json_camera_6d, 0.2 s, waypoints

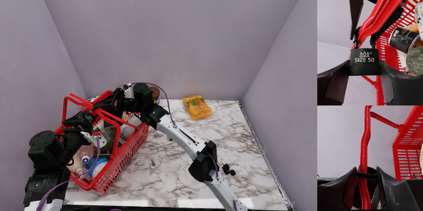R -241 10 634, -99 -11 7, -2 68 73, 41. L -274 55 596, 30 -63 72, 34 78 53, 57. Camera 826, 1 -70 -72
{"right": {"position": [-0.241, 0.010, 0.634], "rotation": [0.128, -0.723, 0.679, -0.018, 0.682, 0.731], "gripper": 0.041}, "left": {"position": [-0.274, 0.055, 0.596], "rotation": [0.890, -0.088, -0.447, 0.343, 0.775, 0.531], "gripper": 0.057}}

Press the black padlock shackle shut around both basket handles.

{"right": {"position": [-0.241, 0.007, 0.632], "rotation": [0.133, -0.727, 0.673, -0.029, 0.676, 0.736], "gripper": 0.030}, "left": {"position": [-0.274, 0.049, 0.590], "rotation": [0.948, 0.048, -0.315, 0.187, 0.716, 0.673], "gripper": 0.040}}
